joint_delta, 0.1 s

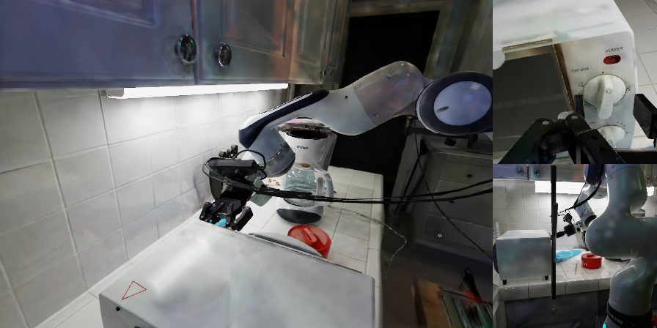R joints -16 34 9 -94 63 98 65, 660 145 139, -2 94 -35, 99 -4 -17, 46. Camera 394 537 492, 39 -85 -34, -90 -43 3

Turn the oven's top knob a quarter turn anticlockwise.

R502495499493500504499501
